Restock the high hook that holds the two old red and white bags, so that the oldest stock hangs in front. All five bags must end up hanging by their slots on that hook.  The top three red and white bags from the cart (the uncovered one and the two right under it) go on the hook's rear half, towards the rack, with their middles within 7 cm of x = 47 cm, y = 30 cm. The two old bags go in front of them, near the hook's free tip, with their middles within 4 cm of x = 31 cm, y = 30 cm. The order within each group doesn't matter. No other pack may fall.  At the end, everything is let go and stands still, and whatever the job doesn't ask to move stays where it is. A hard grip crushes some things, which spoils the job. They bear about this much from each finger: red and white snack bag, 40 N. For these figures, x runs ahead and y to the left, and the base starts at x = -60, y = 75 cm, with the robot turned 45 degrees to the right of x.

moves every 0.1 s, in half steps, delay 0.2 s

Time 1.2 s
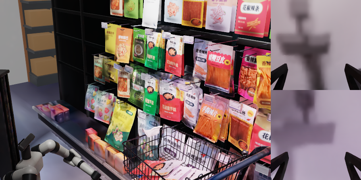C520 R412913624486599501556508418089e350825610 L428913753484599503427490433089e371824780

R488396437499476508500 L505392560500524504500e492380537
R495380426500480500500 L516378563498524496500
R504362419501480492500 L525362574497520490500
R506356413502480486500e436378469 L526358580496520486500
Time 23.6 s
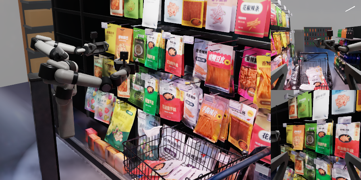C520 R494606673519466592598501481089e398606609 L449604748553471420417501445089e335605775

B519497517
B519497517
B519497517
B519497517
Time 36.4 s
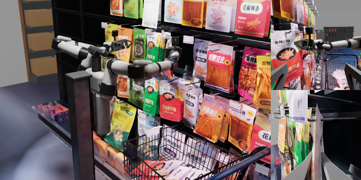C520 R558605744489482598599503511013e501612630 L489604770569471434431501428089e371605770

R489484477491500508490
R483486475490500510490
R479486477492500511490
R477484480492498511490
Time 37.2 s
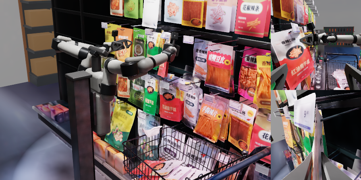C520 R552602738490497599597521510013e493608627 L489604770569471434431501427089e371605769

R482476481
R477482480504500498490
R473486480508500493490
R460496473516498485490
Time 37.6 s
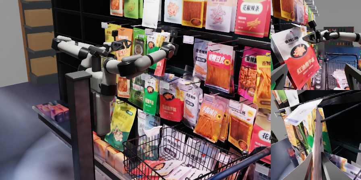C520 R550600735492500600596525508013e488607625 L489604770569471434431501427089e371605769

R452506467524498478490
R446514462524500478490
R441512459522502477490
R451504466516500482490
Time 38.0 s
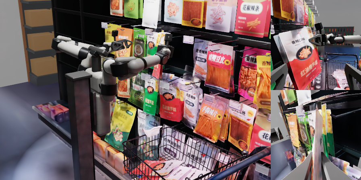C520 R541604730490489599598514511013e478607622 L489604770569471434431501427089e371605769

R468498476511500488490
R485490486509500492490
R493490492505500496490e494508495
R494488498e499506494
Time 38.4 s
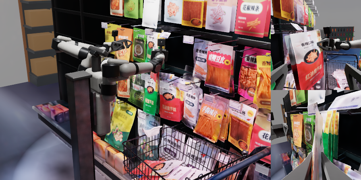C520 R534606726490483598599505511013e470608620 L489604770569471434431501427089e371605769

R497488500
R502488497
R504490495
R505490496
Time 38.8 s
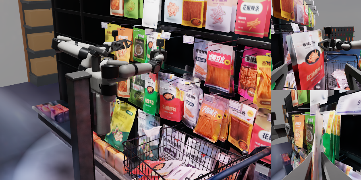C520 R533606726488483598599505513013e469609620 L489604770569471434431501427089e371605769

R501492498
R500494500
R500494500
R500496500
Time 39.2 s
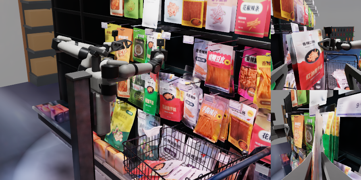C520 R534605726489482598599504512013e469609620 L489604770569471434431501427089e371605769

hold
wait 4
R494500501500494500490 L501498498
R489502504501488498490 L504500498498504499500
R476506509503474500490 L509506494497508498500
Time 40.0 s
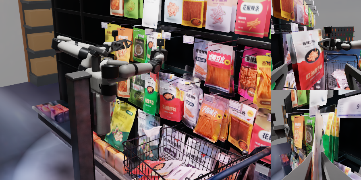C520 R533605726488482598599504513013e470609620 L489604770569471434431501427089e372606770

R465514514504462501490 L513510492495512496500
R460518517504456501490 L514512488495516496495e521524546
R460518517504454501490 L515512486496516495495e524526548
R457514528503462502490 L516508479496518495494
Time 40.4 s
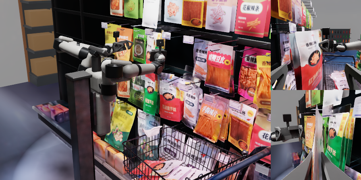C520 R527606728466479592594501535013e477609621 L491607770565467431427499431087e375608776

R454508538503470502490 L515504476498520493500
R449502549502480501490 L515510486496516495500
R443502557500488500490 L516514489495516496500
R448502556 L513502482498510496492
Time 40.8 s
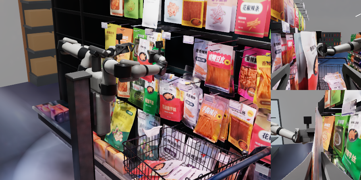C520 R519608734448476582584501554013e486610624 L494609767556464426420499440081e379612784

R460500547 L514492481500504497492
R473498533 L513486480501500498484
R479498522 L512486477501502498484
R487498510 L510486477501502498484
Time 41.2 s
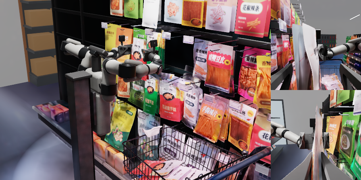C520 R512609743447476581583501555013e491610626 L497610764553462424418499443067e383614788

R491498506 L510488480500502500485e511492496
R493498502 L508490483500500500484e508490493
R495498504 L505484484502502497484
R498498503 L501484488502502497484
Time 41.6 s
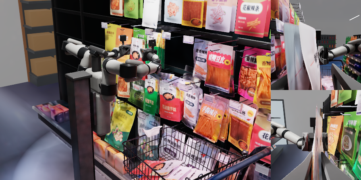C520 R511609744446477581583501555013e492610626 L499609762554462425418498443040e384613788

L500490490501502498484
L498490486502504497484
L496490485502504497487
L496488485502504497488
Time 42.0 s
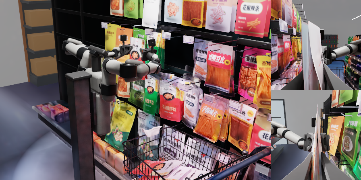C520 R510608744446477581583500555013e492610626 L500609762555462425419498441020e385613788

L496488485502504497489
L497490488501504498493
L497490488501504498493
L497490488501504498493
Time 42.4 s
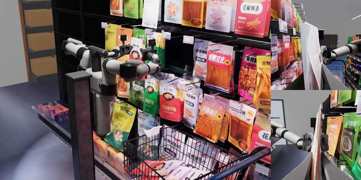C520 R511608744447476581584500555013e492610626 L500608762555462425419498442016e385613788

L497490488
R497502500 L495490486
R497502500 L495490486
R497502500 L497490488
R497502500 L497490488
R497502500 L497490488
R497502500500498500540 L497490488
R497502500500498500540 L497490488
R496504499499498502535 L497490488
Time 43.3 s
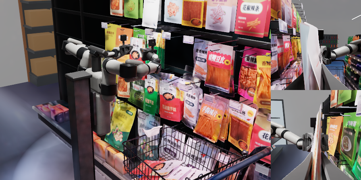C520 R511608744447476581584500555021e492610627 L500608762555462425419498442015e385613788

R498502499499498502514 L498490496
L499494504
L499496504
L500496503
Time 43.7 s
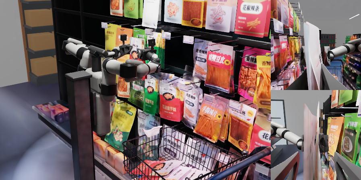C520 R510608745446476581583500555055e492610626 L499608760552462424417499444015e385613788

L500496503
R509504484 L500496503
R518508469 L500496503
R549518434498502499500
R571528408496504499500
R582536394482512497500 L498496503503500500490
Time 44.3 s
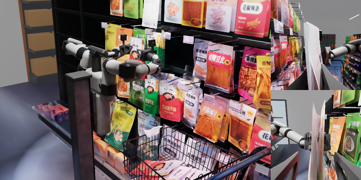C520 R512609739443477579581499558055e488610625 L499608760553462424417499444015e385613788

R576540395471514496500 L494494505504500501490
R573540395460518490500 L484488505510498507490
R569536397454518488500 L476486512515496514490
R568536396451520489493 L468478516520496513490
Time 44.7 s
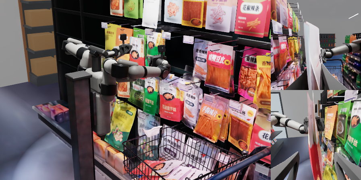C520 R528618718450493586586507550055e479609622 L498607760553465423417499444014e383612786

R568538396451520489494 L466476519522496514490
R568540396451520489493 L465478524522494517490
R568542396450518490500 L465476524521494516490
R562544397453520493495 L464478521521494516490
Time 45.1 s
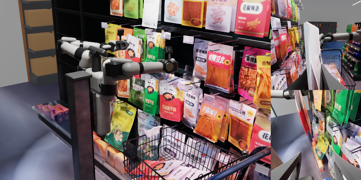C520 R541626698462529588593513535047e474606622 L492603763557483420419499442014e376609778

R556548397455522494500 L466480519521494516490
R545556396458524499500 L470484520519494514490
R539558394462524501500 L476486519516494512490
R529568394466528505500 L484492515508496509490
